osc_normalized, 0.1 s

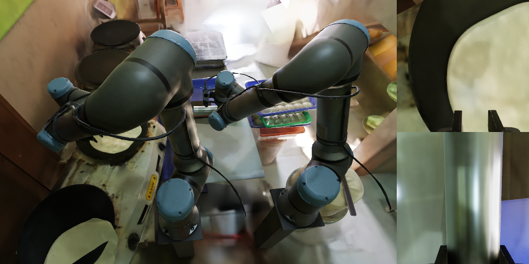R 542 -11 135, 34 -3 -94, 94 -7 34, 48. L 365 569 208, 7 -3 -100, 76 -64 7, 28. Camera -260 182 1013, 60 -6 -80, -10 -99 0

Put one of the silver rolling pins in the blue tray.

[0.004, 0.001, 0.000, 0.000, 0.000, 0.000, 0.84, 0.000, 0.000, 0.000, 0.000, 0.000, 0.000, 0.37]
